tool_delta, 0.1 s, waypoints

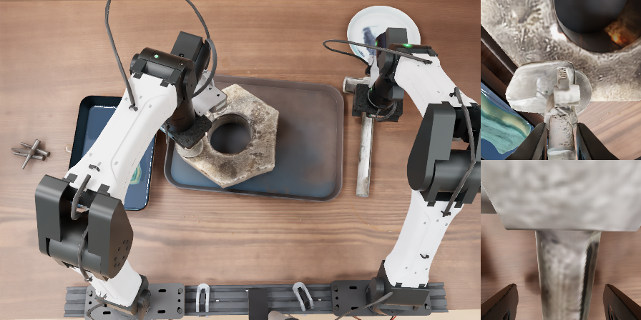R 309 893 390, 0 100 -2, 99 0 -14, 56. L -105 761 287, -1 100 -2, 76 -1 -65, 21. Camera 913, 0 95 30, 100 -1 0

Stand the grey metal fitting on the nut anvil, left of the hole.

R500501500500501500499 L507501506501500498479
